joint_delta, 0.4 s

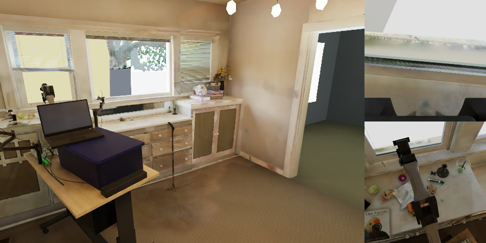R joints -12 143 140 -38 0 0, 621 -129 126, 73 -15 -66, -20 -98 0, 31. Camera -2247 705 617, 64 -72 -27, -75 -67 0

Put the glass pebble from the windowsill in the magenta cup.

R499559526538500501501
